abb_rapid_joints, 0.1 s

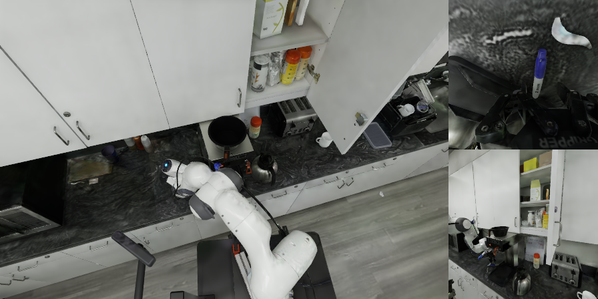R joints 40 74 -7 -72 -31 143 103, 607 337 49, 26 -32 -91, 66 75 -8, 60. Camera -89 198 1412, 55 -4 -84, -7 -100 0
MoveAbsJ [39.8,74.4,-6.7,-72.2,-31.4,143.0,103.0], vmax, fine, tool0;
g_MoveTo 59.6;

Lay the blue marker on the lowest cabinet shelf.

MoveAbsJ [37.6,73.4,-4.9,-73.6,-30.5,144.3,100.8], vmax, fine, tool0;
g_MoveTo 59.3;
